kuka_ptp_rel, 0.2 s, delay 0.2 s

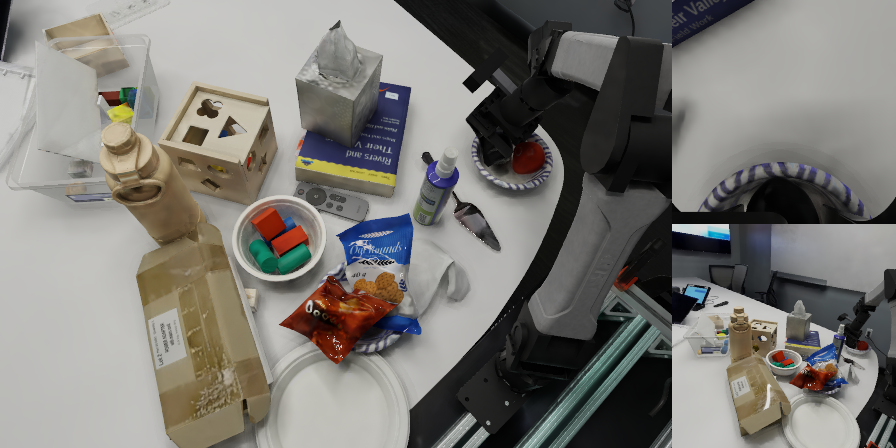R joints -48 120 85 -45 -17 -56, 279 -291 27, 32 8 -94, 16 -99 -3, 68. Camera 102 268 701, 34 -29 -89, -64 -77 0

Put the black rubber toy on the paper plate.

GRIP(40.1)
